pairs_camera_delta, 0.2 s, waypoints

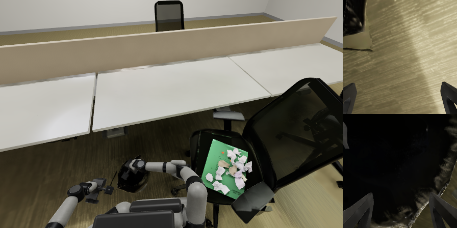R -312 433 1186, -27 51 82, -83 -55 7, 60. L -440 492 919, 1 68 73, -11 73 -68, 89. Camera 1466, 0 -68 -73

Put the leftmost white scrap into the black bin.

R: position x=+9 y=-7 z=-6 rotation rx=-0.6 ry=+0.8 rz=+0.1 grip=+1 | L: position x=+0 y=+0 z=+0 rotation rx=+0.0 ry=+0.0 rz=-0.1
